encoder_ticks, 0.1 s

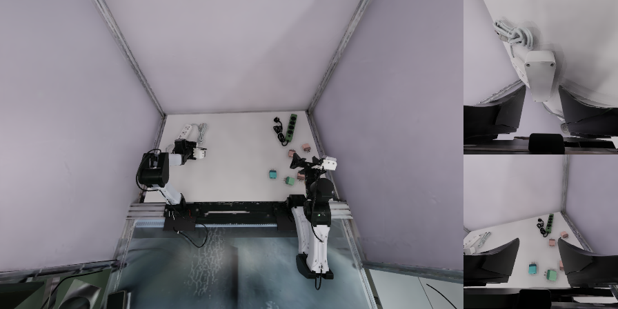R joints -1 1 34 -30 6 10, 171 -323 301, 99 -13 8, -11 -98 -18, 83. L joints 0 97 36 18 7 97, 409 323 44, 73 -13 -67, -66 11 -75, 68. Camera -190 -9 958, 50 3 -86, 0 -100 -4
2037,2059,2435,1712,2119,2162,83,2051,3155,2460,2257,2128,3152,68

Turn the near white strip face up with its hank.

2037,2059,2435,1712,2119,2162,83,2039,3174,2481,2259,2115,3140,68
